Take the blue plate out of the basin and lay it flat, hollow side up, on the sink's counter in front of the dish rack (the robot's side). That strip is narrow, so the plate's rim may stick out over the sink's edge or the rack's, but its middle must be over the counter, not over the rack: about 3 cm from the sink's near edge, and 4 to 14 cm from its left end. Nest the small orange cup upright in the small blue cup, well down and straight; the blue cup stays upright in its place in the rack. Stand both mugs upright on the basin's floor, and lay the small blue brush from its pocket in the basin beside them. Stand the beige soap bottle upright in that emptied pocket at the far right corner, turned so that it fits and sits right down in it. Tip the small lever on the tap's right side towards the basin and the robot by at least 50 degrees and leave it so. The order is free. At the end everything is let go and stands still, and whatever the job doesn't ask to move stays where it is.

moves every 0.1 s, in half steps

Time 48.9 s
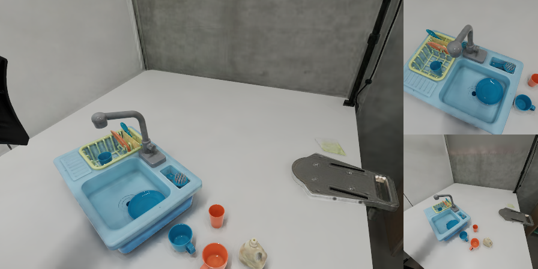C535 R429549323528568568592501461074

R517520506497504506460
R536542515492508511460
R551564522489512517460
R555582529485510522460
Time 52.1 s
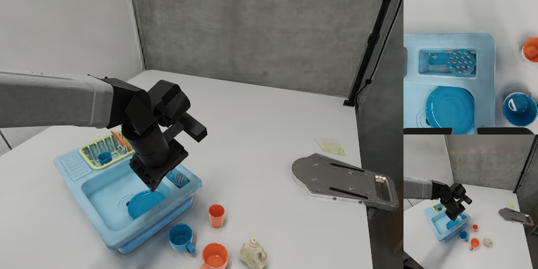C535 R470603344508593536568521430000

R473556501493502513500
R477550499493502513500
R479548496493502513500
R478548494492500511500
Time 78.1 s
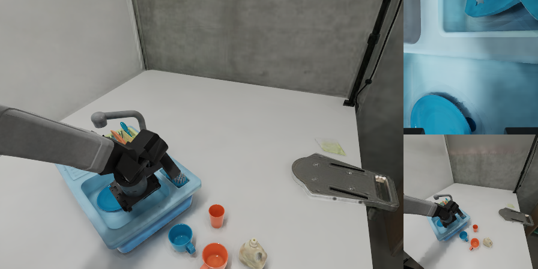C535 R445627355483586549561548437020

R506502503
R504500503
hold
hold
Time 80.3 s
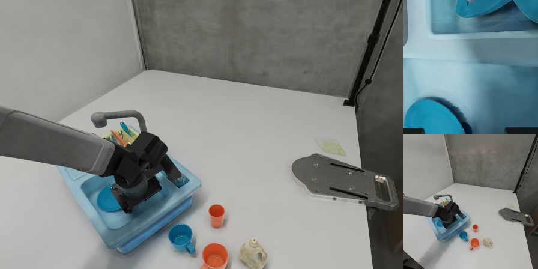C535 R446629355485586548560547435020

R489500509
R491500505
R493500504498498501480
R493500504498498501480
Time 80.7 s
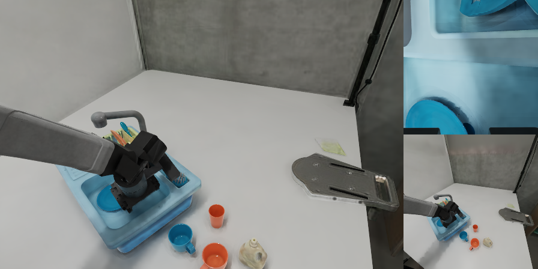C535 R445629356484586548560547435007

R495498503498498501492
R498498501
R503482496
R503466494
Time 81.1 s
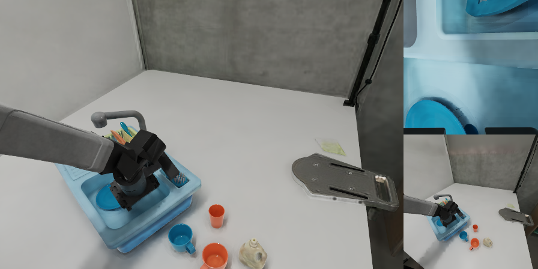C535 R444629356484586548560547436005

R507444492499500503496
R509424488502500503496
R517398481512500509496
R527374474522500515496
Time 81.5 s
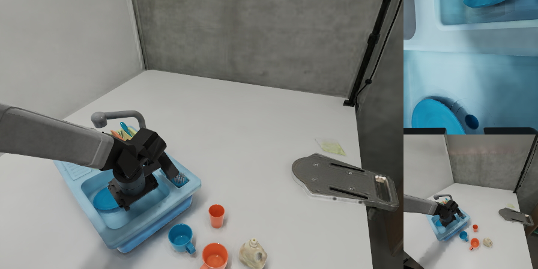C535 R444626354481587546558548434003

R538356470532500521497
R540356464538498523500
R518392471529494518500
R492428482518490513500
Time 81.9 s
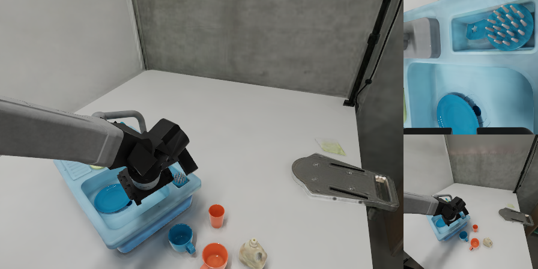C535 R453612350477579558551560438000

R500500500500500500500
R500500500500500500500
R504498500
R510496497
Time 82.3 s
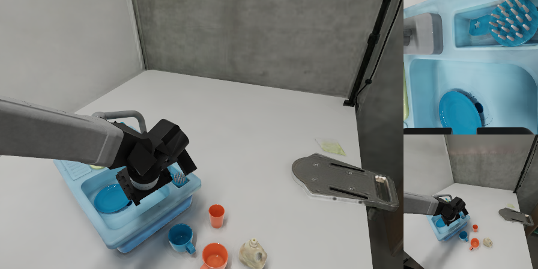C535 R452612350476578557551561439000

R506496499
R506496499
R509486495
R511476491
R511476483496498493520
R509478475491496489520
R509478475493496488518
R507478476492496486500
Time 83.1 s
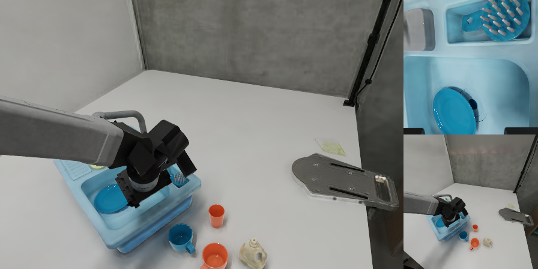C535 R452613348477581554552557437020

R505478476493496483500
R504478475492494482500
R502478471492494482500
R498476471493494483500
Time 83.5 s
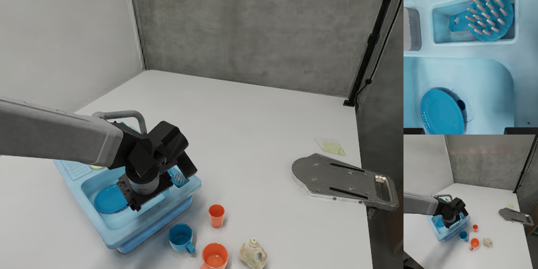C535 R454615346481585550555551434020

R496470477495494487500
R496466484499494489500
R496464489501494490500
R496464489502494492500
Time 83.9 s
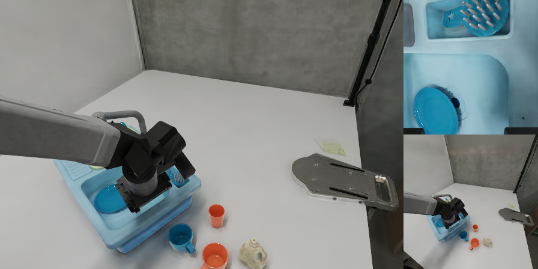C535 R454616345483586548557548434020

R496462489502496492500
R497464490503496494500
R497466495503496494500
R499476498
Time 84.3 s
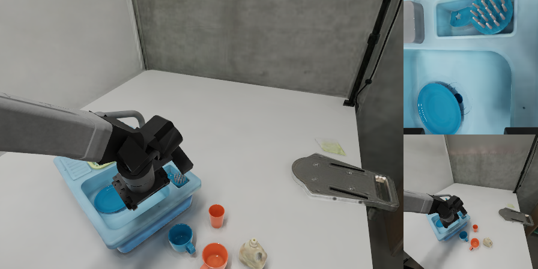C535 R454611344485586549560547435020

R498490497
R495502496
R497508495
R499506498
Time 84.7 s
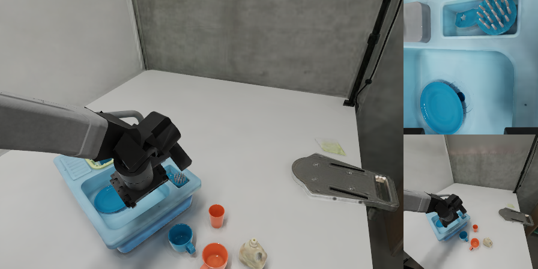C535 R453610344485586549560547436020

R499506498
R500504500
R500504500
R500504500
R500504500
R500504500
R500504500
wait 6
R488518511
R478532522
R467550532
R462562539
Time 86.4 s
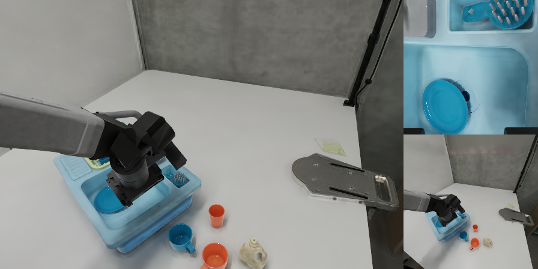C535 R449613346483586548562547437020

R476556531
R487550530503506498500
R497540531507506496500
R500538532509506495500
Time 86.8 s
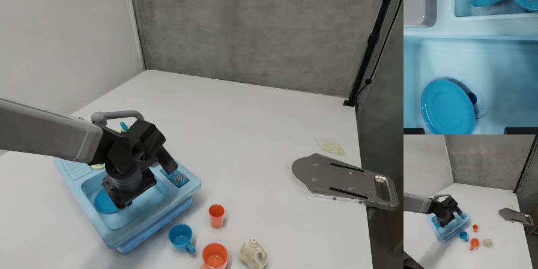C535 R445619349483587547562547437020

R502538529507506496500
R500538525505504497500
R499534523
R503532521
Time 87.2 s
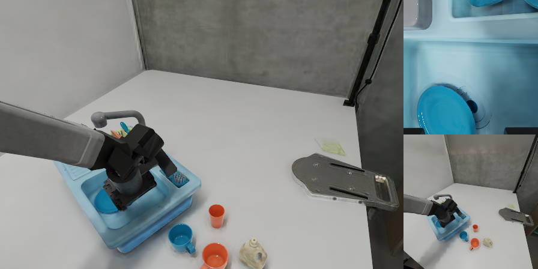C535 R444623351483586548561547437020

R504530520
R507526521503504498500
R507522521505504497500
R508518523505504497500
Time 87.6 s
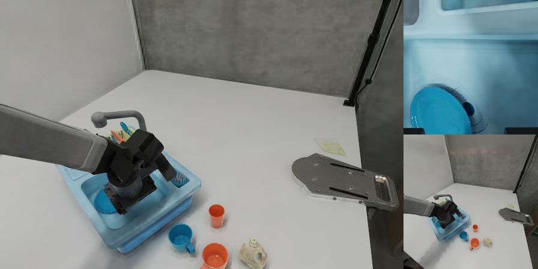C535 R443626351483587546561547436020

R511510524507504496500
R511508524507502496500
R513506523507502496500
R513506523507502496500
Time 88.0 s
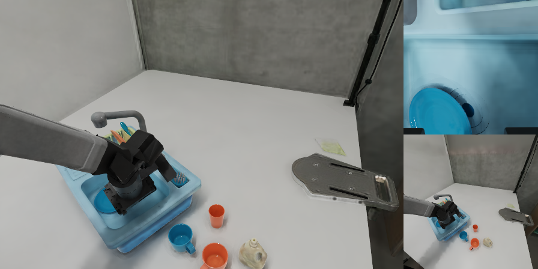C535 R443626351483587546561546435020

R513506523507502496500
R513504523507502496500
R512502521507502496500
R510498517505502497500
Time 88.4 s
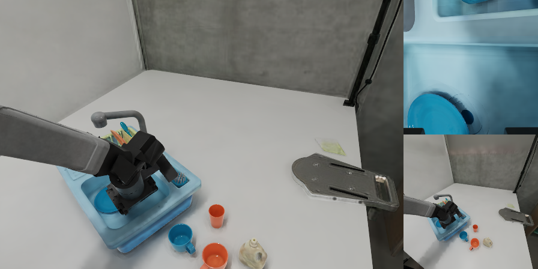C535 R444627353484586548561547436020

R507496512
R504498507
hold
R497504495
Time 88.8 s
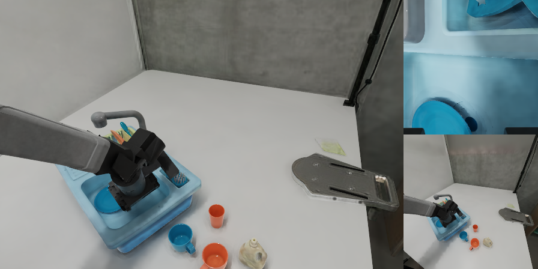C535 R445627355485585550561548437020

R497504495
R497502495
R497502495
R497502495
R495502496
R497502495
R497502495
R497502495
R497502495
R498502497
R497502495
R497502495
R498502497
R497506495
R496510493
R493514492497500502500
R492516490
R493518492497500502500
R493520492495500503500
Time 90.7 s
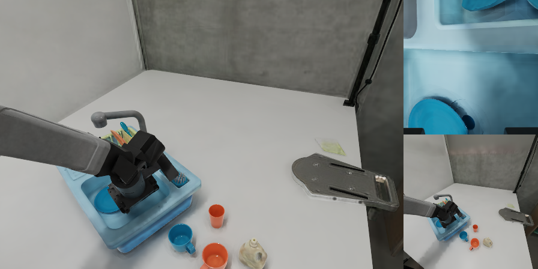C535 R444628354484586549561547436020

R493520492
R493520492
R500500500500500500500
hold
R500498500
R499496498
R501496497
R501494497
R501492497
R503490496
R502488495
R502486495
R502484495
R503482494
R502482492
R501480493
R496478497
R492478502498498501500
R491478505
R490478506
R490478506
R490478506
R491478505
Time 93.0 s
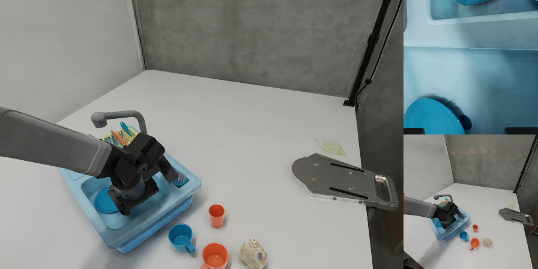C535 R444629353484587547560547435020

R491478505
R492478507501498502480
R497478506503500501480
R503478510504500500492
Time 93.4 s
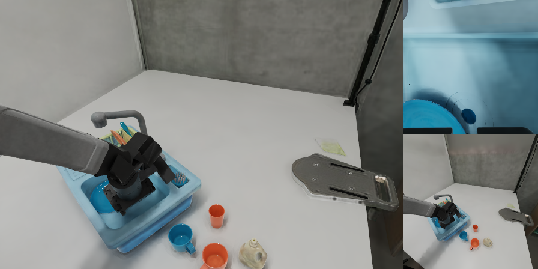C535 R441629353482587545560546435000

R510478510505500497500
R514462508507500496500
R516446507507500496500
R516428505508500498500
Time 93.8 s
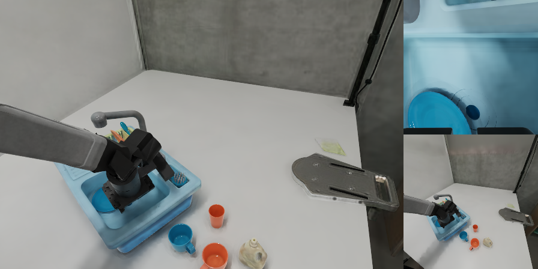C535 R441626353482587545560546435000

R517418502509500500500
R524410489516500507500
R529406475520500516500
R533408465527498524500
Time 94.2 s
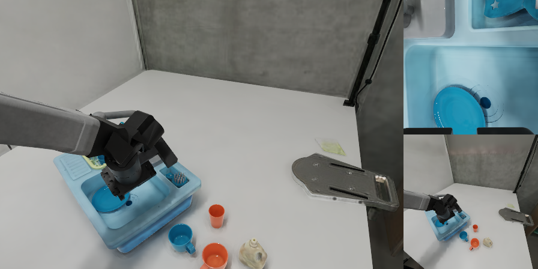C535 R445612352481584551557552436000

R532414459529496527500
R514442472523492521500
R495468487515490515500
R486484499511488508500
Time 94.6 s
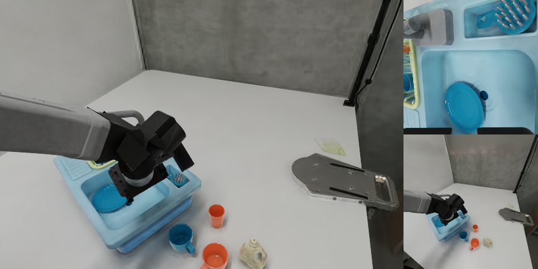C535 R451605347475578558550562439000

R482488505509490504500
R490490506508492502500
R491492505507492501500
R496492505506494499500
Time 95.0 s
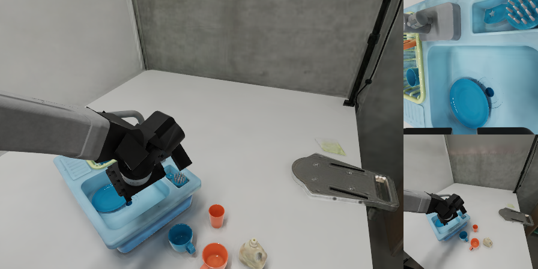C535 R449604347472576559551564442000

R497494504504496500500
R499496503
hold
hold
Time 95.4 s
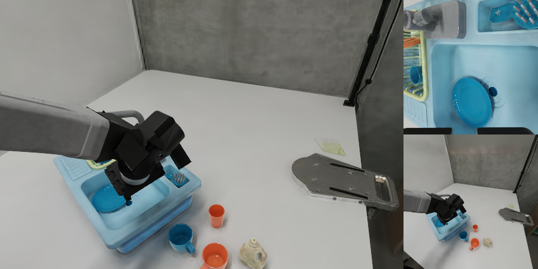C535 R449604348471575560551565444000

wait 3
R498512505498496497520
R493524508496492497520
R489538513494488497518
R485556510487486498500
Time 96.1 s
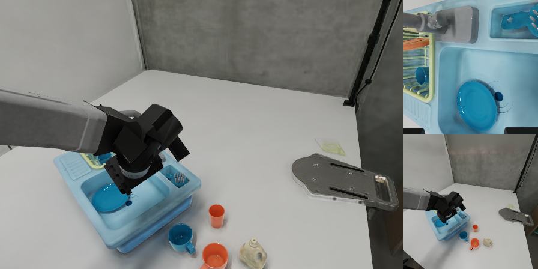C535 R448601351471574561556564448020

R481580503482486501500
R481600495477488504500
R479610487472490504500
R483608486472490504500
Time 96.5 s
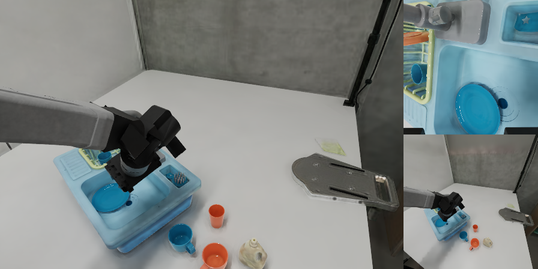C535 R446607354467576557560563451020

R487596489478494501500
R490586490479496500500
R489582488482498501500
R492582490482500501500
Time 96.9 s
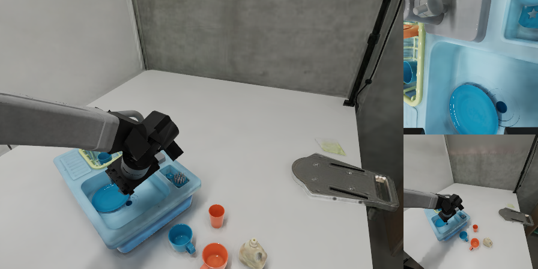C535 R444612355465577553562561451020

R492580490485502502500
R496574489485502502500
R500570491487502501500
R499572494488504500500
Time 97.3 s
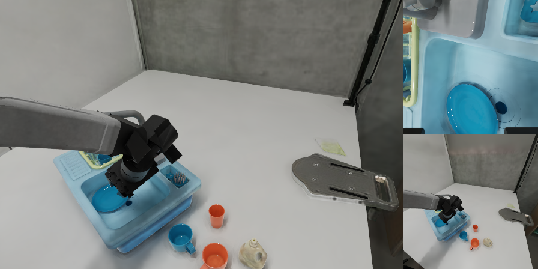C535 R443614355464578552562561451020

R499574494488504500500
R499572494488504500500
R499574494487504498500
R501572493488504500500
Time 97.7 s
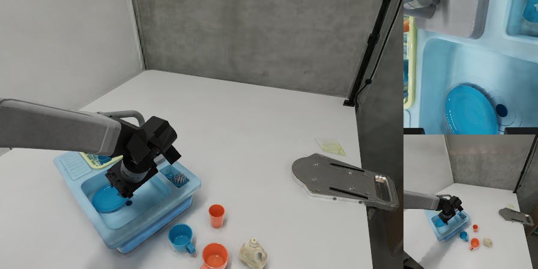C535 R442616356464578551563561452020

R502568492488504500500
R502564492488504500500
R504562491488504500500
R505560493488504500500
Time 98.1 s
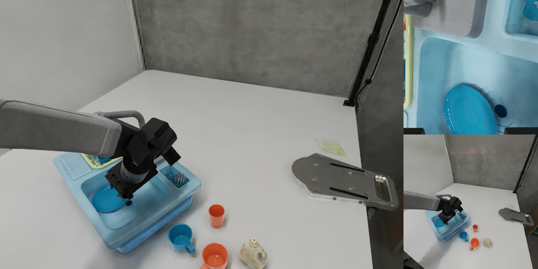C535 R442617356464578551563561451020

R505560493488506500500
R501554490490504499500
R500536491493504499500
R500516496
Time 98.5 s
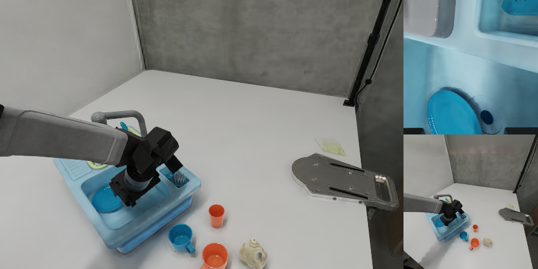C535 R443623356465580549563558448020

R498506497
R494506494
R493506492
R493504492
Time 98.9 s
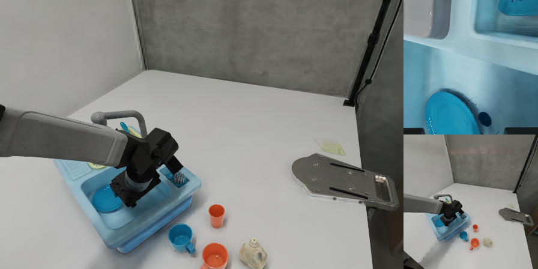C535 R443624355466581549562558448020

R495500496
hold
hold
hold
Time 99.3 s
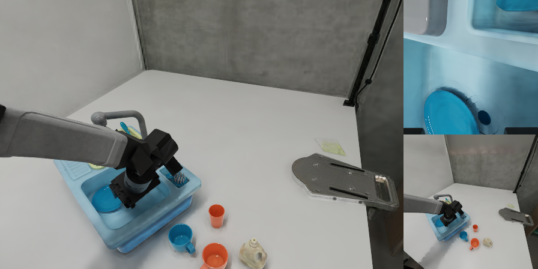C535 R443624355466581548562558447020

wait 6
R497502499
R496506497498500501500
R494508497497500502500
R495510498
R494514497497500502500
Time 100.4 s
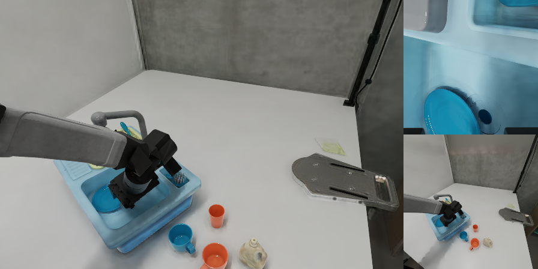C535 R442625355465581548562558447020

R493518495495500503500
R493522492495500503500
R493524492495500503500
R492526490493500504500
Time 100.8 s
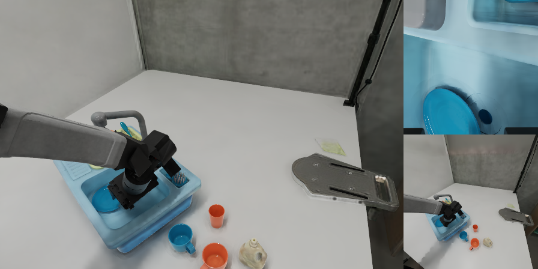C535 R441625355465581547562558447020

R492524490493500504500
R492524490495500503500
R492522490495500503500
R493522492495500503500
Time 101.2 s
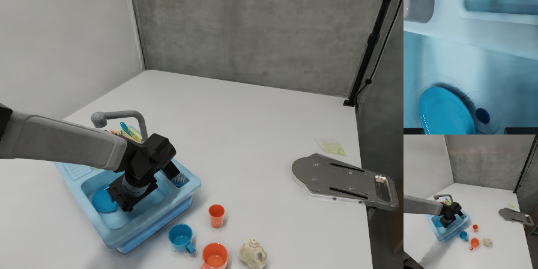C535 R440627354464581546562558446020

R495524491495500503500
R496522493
R497518495
R498514497
